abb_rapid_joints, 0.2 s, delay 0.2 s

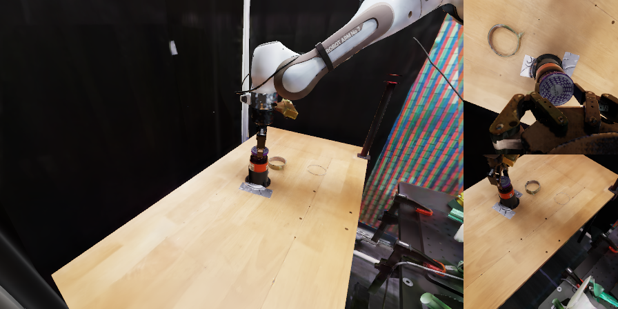R joints -12 34 26 -97 -18 128 -11, 665 116 142, 1 0 -100, -52 86 -1, 64. Camera 356 660 477, 55 -67 -50, -78 -63 -1
MoveAbsJ [-12.3,34.4,26.0,-96.8,-18.5,128.2,-11.0], vmax, fine, tool0;
g_MoveTo 64.2;

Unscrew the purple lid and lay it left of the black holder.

MoveAbsJ [-13.1,33.6,27.1,-94.6,-17.7,124.8,-13.2], vmax, fine, tool0;
g_MoveTo 24.1;
